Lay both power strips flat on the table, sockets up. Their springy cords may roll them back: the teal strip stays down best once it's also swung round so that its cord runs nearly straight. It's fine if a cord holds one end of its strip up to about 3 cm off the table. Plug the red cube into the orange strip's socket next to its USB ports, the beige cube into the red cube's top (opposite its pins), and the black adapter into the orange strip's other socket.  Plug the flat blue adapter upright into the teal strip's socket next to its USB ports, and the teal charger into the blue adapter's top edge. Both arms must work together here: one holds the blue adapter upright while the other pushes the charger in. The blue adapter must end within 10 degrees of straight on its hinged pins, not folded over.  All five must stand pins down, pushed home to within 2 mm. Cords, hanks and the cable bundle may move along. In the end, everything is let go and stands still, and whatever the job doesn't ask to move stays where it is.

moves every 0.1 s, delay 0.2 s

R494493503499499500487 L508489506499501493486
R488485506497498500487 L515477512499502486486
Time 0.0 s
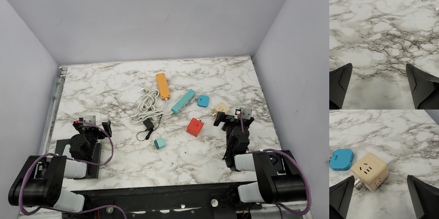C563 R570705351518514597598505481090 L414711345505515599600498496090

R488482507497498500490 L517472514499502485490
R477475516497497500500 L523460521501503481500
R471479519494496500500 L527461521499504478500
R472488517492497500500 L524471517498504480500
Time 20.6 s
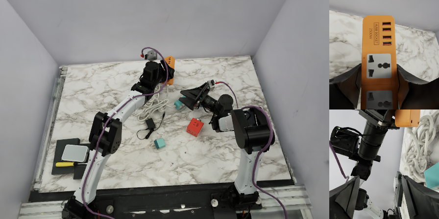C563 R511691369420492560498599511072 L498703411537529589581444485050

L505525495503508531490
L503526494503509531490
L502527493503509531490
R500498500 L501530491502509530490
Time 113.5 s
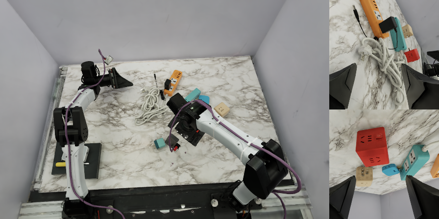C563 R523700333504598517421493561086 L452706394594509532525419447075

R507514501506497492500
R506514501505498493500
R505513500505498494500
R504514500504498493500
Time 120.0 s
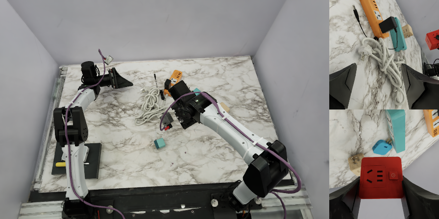C563 R523687349498591541452463580060 L452706394594509532525419447075

R485469533517524523490
R486468534518524524490
R486467535518524524490
R487466536519524524490
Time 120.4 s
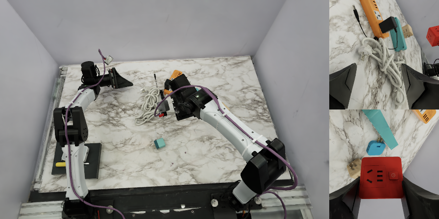C563 R521684355493587549476451584060 L452706394594509532525419447075

R487466537520524524490
R488466538520525523490
R489466538520525523490
R490464539521526523490
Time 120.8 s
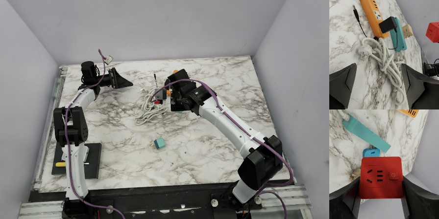C563 R518681361489581557501442582060 L452706394594509532525419447075

R491464538522526524490
R491464538522527524490
R490464538522527524490
R491464539522527524490
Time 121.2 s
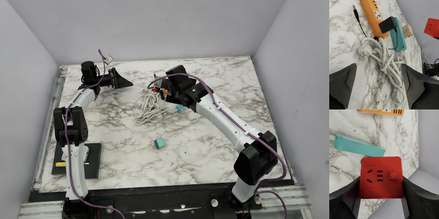C563 R516680368490574566526438574060 L452706394594509532525419447075

R491465538522526524490
R492465537523526524490
R492466537523526525490
R492465538524527525490
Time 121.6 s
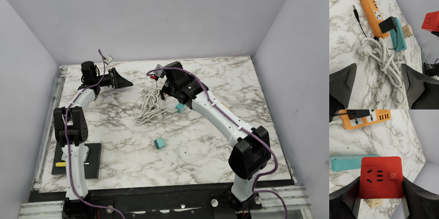C563 R513680375494567574550438560060 L452706394594509532525419447075

R492466538524527525490
R492466538524527525490
R493467536524527525490
R493468535524527525490
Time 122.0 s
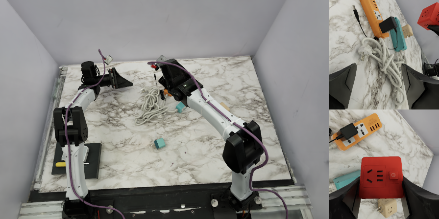C563 R511680382500559581570442542060 L452706394594509532525419447075

R493469534524527525490
R494471534524527525490
R494473534524527525490
R494475533523527525490
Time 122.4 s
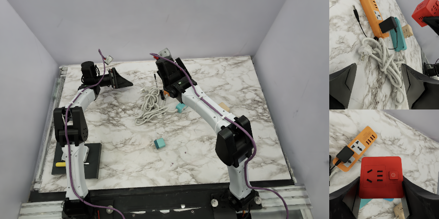C563 R510681390510551585585451520060 L452706394594509532525419447075

R494478532523527525490
R494480531523527525490
R495486529523527524490
R496490528523527524490
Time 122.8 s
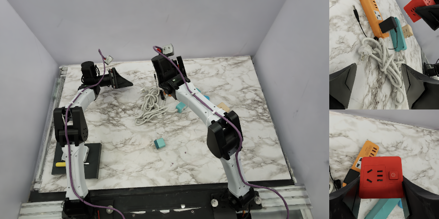C563 R508684398520545587594466496060 L452706394594509532525419447075

R496499524521525522490
R497501521519522519490
R498499517518519516490
R498494513516515513490
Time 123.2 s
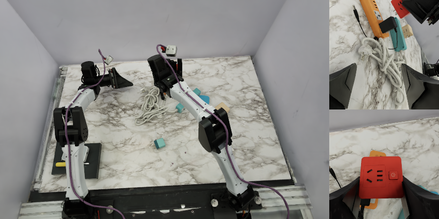C563 R506692404531540586595483474060 L452706394594509532525419447075

R499492509514511510490
R498496507512508508490
R498499507511506506490
R498501505509505505490
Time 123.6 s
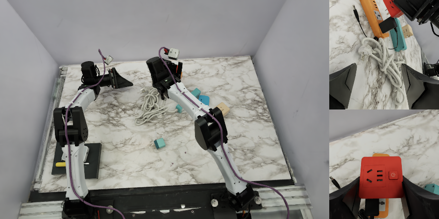C563 R506695407537537585593494463060 L452706394594509532525419447075

R499503503508504504490
R498505502506503503490
R497500504508503504490
R496493506509503505490
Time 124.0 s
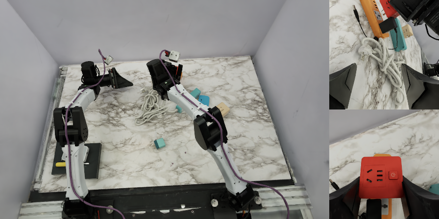C563 R506699407538535586592496461060 L452706394594509532525419447075

R496490505509503505490
R496487505509503505490
R496485505509503505490
R497485505508503504490
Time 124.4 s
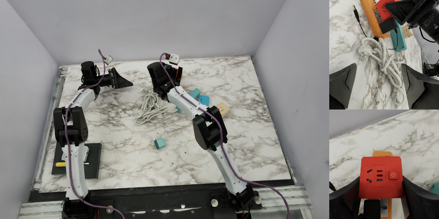C563 R506702407538535586592496461060 L452706394594509532525419447075

R497485504508503504490
R497485504507503504490
R497486504507503504490
R498487503506503503490
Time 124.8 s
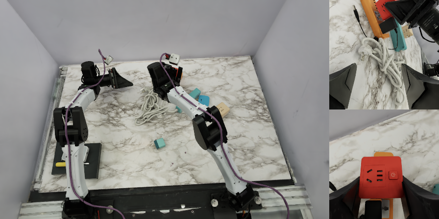C563 R506702408538534586592498461060 L452706394594509532525419447075

R498488502505502502490
R498490501503501501490
R498493500
R499495500
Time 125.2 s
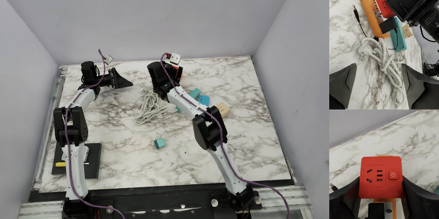C563 R506700409539531587591502459060 L452706394594509532525419447075

R499495500
R500495500
R500495500
R500495500
R500495500
R500496500
R500496500
R500496500
R500496500
R500496500
R499497499
R499499498499500500490
R498500498
R497500497
R498500498
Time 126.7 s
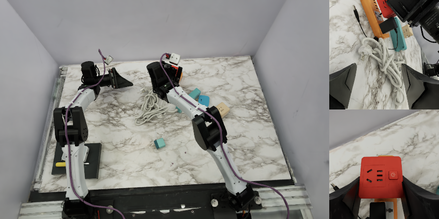C563 R506700408539531587591503458060 L452706394594509532525419447075

R498502498
R499502498
hold
hold
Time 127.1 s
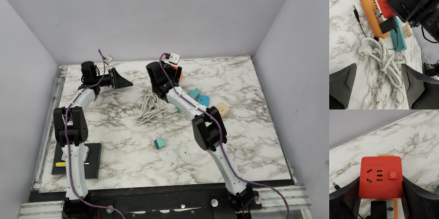C563 R505700408539531587591502459060 L452706394594509532525419447075

hold
hold
hold
hold
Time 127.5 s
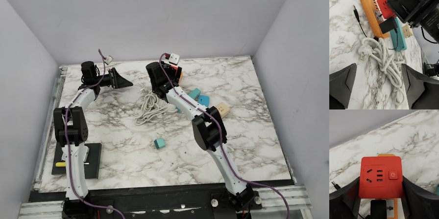C563 R505700408539532587591502459060 L452706394594509532525419447075

hold
R502498501
R504496502
R504497503
R505497503501501500490
R505497503
R505499502
R505499502
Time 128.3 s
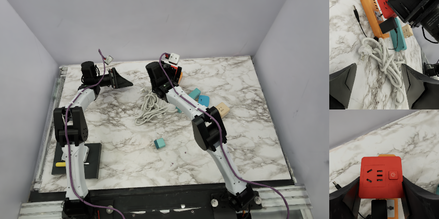C563 R505699408539532587591503459060 L452706394594509532525419447075

R505499502
R505499502
R505499502
R504499502
R502499501
R502499501
R502499501
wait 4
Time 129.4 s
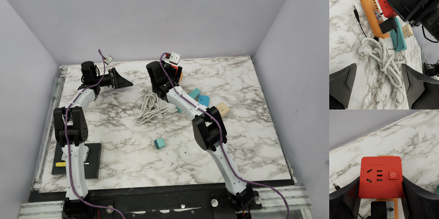C563 R505699408539531587591503458060 L452706394594509532525419447075

hold
R500502499
R501503498498500499490
R501504498
R501505498
R501504498
R501505498
R501505498
R501505498
R501504498
R501504498
R501504498
R500503499
R500502499
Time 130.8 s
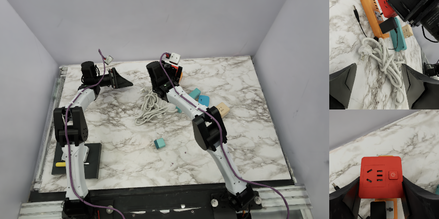C563 R505699408539531586591503458060 L452706394594509532525419447075

R500502500
hold
hold
R500502500
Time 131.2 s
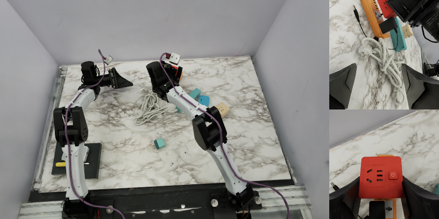C563 R506700408539532586591502458060 L452706394594509532525419447075

R500504500
R500505500499500499490
R500506500
R500506501
R500508501
R500510501499500499490
R499511500
R499513500
R500514500498500499490
R500515501
R500516501
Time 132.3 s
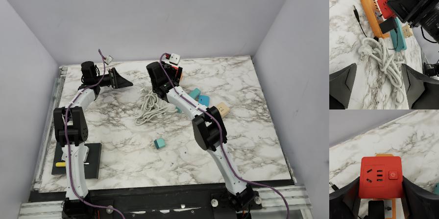C563 R506700408540532586591501458060 L452706394594509532525419447075

R499517501497500498490
R499519501497500498490
R499520501497500498490
R499521501497500498490
R499521501497500498490
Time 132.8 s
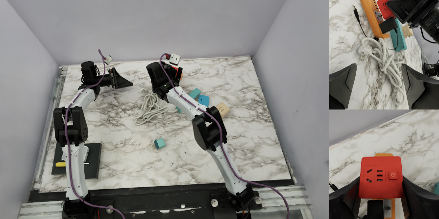C563 R506701407540533586591501458060 L452706394594509532525419447075

R499521501497500498490
R499521501497500498490
R499521501497500498490
R499521501
R499518502
R499515501
R498515500
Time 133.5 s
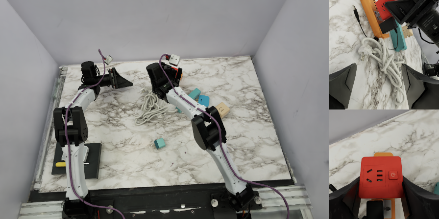C563 R506702407540532585590500457060 L452706394594509532525419447075

R499515499497499499490
R499514499497498500490
R499507499
R498499499
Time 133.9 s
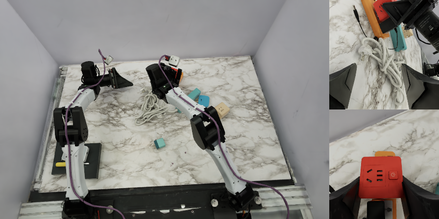C563 R506705408542533585590499457060 L452706394594509532525419447075

R498500499
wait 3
R499507496498501501490
R499514494496503502490
R500526491492502500490
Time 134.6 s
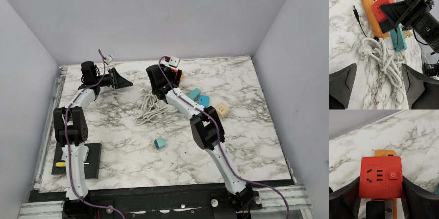C563 R506706408541533585590498457060 L452706394594509532525419447075

R501538487489501498490
R503548484485499495490
R503559481482498493490
R503557481482497493490
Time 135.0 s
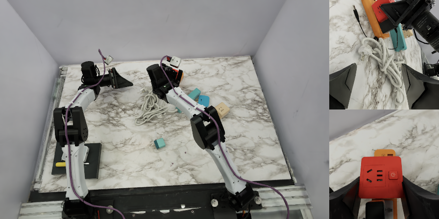C563 R507706408542534584589501455060 L452706394594509532525419447075

R502556482482497493490
R501544486487498494490
R501531490491499495490
R500520494494500497490
R500509497498501498490
R500507497498502498490
R501504498500502498490
R500504498
R500504498
R500504498
R500505498
R500505498
R500505498
R500504498
R500504498
R500504498
R500504498
R500504499
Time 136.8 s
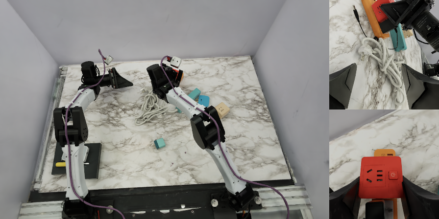C563 R507706408542534584589502455060 L452706394594509532525419447075

R500505499
R500505499
R500505500
R500505500
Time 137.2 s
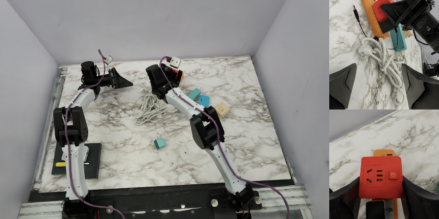C563 R507706408544533584588502453060 L452706394594509532525419447075

R500504500
R500504499
R500504499
R499509497496498500490
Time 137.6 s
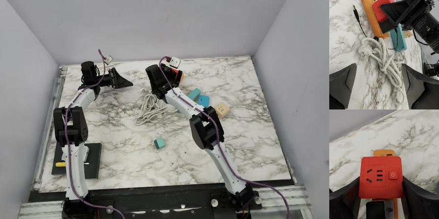C563 R507706408544533584588502453060 L452706394594509532525419447075

R498514495495497499490
R499528491490496498490
R500542486485495496490
R500547485484495495490
R501559480480494494490
R503568475476493493490
R503568475477493493490
R503567476477493493490
R503567476477493493490
R503567476477493493490
R502551482482494495490
R500535488488496497490
R500519493493497498490
R499503497498498500490
R499500498499499500490
R500498499500499500490
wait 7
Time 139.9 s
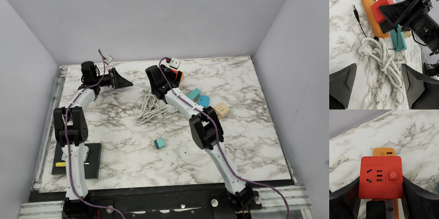C563 R507707407544534583588501453060 L452706394594509532525419447075

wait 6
R500497500500500500521
R501495500500500500521
R499484497500500500520 L501489489500501499509
R498466497503501501500 L502479478499502498509
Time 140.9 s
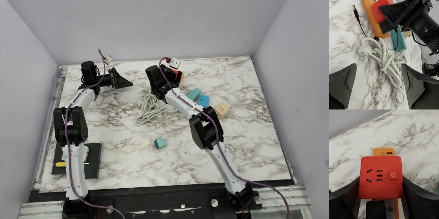C563 R507708407544535583588500453068 L452706394594509532525419447075

R495448497506501503500 L508468467497504496507
R492434498508501504500 L514451463499505494500
R491423499511502505500 L521443465501507493500
R492425502512502506500 L518453475503506494500
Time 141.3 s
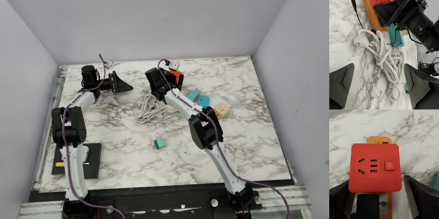C563 R507713403544540580589491455079 L452707388595509531524415453083

R494422502514503507500 L523461474501507494500
R496428504514503507500 L516476481500506495500
R497429506515504508500 L510485485499504497500
R497428507516504508500 L508482488500503497500
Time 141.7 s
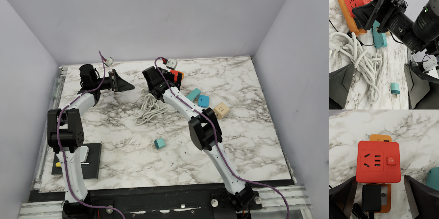C563 R506709401544542579589487457079 L457695381596504527517414451083

R504430500514505510500 L516478482499505495500
R511433493512507511500 L526473473497507493500
R513435492512507511500 L529471473498507493500
R522439485509509513500 L533469472498508493500
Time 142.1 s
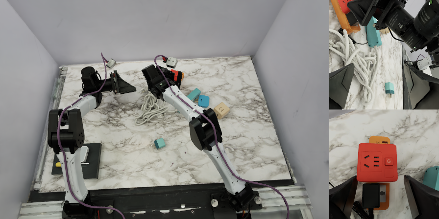C563 R506706400544543579589488456079 L460694378597502525513412454083

R530447481507511514500 L533469474498507492500
R532455479505511514500 L529471477498506492500
R536459478504512514500 L530476480497506492500
R536462478504512515500 L531482482496505492500
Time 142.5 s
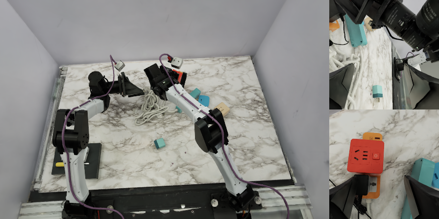C563 R511701394546548575587491452079 L471690371598496517504409458083

R533465478504511515500 L530488486495504492500
R532466478504511515500 L530498492494503493500
R532467478504511515500 L530506499493502493500
R530468480504511515500 L527509505493501493500
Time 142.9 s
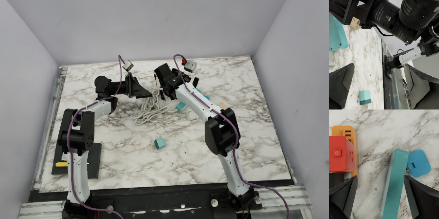C563 R522701384549558565583492444079 L480684364599490508495409459083

R531471479503511514500 L524508510495499494500
R531473479503511514500 L521508513497498494500
R529475479503510513500 L518507515498498495500
R530476478503510513500 L513505514498497496500
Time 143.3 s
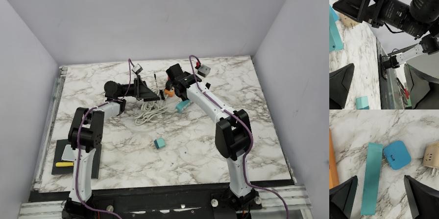C563 R533702375550568554578493437079 L488688363599487504490407465083

R530477479504511513500 L508503511497497496500
R528478481504510512500 L505500508498496497500
R528480483504510512500 L504498508499496497500
R525481486505509511500 L504498507499496497500
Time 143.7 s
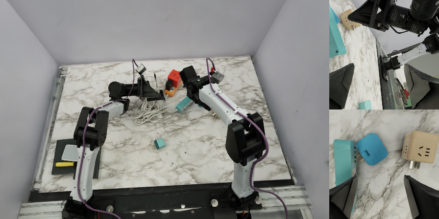C563 R543704365548576543572493431079 L491690365599486503488407466083

R522483488505508510500 L504499507499496497500
R518482492506507508500 L503499506499497498500
R510479500508505506500 L503500504
R508479503509504505500 L502501502
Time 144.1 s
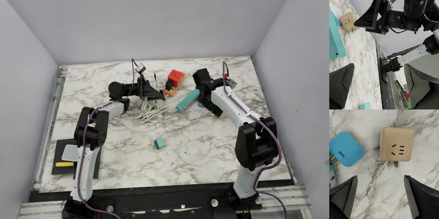C563 R552706357545583532566493426079 L491690366599484505487407465083

R508480504509504504500
R509480504509504504500
R510479506510504503500
R510479507510504503500
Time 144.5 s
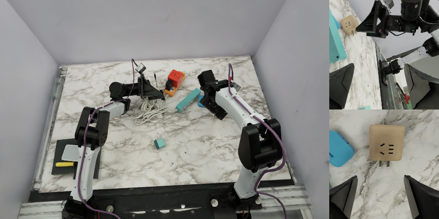C563 R554708354543586528565492424079 L492690367598483507486407465083

R509479507510504503500
R508479508510503503500
R508479508511503502500
R506478510511502501500
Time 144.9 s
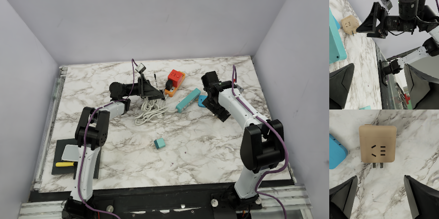C563 R557709352542587525563492423079 L492690367598483507486407466083

R504476512512502501500
R503475516513502501500
R503475516513502501500
R504475516513502500500
